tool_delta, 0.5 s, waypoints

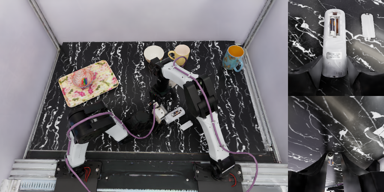R 23 940 512, -7 100 -6, 67 0 -75, 25. L 64 933 398, 81 35 47, 51 -1 -86, 46. Camera 952, -3 87 50, 100 4 0

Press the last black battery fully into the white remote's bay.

R501498508500500502475 L498501499500498501483
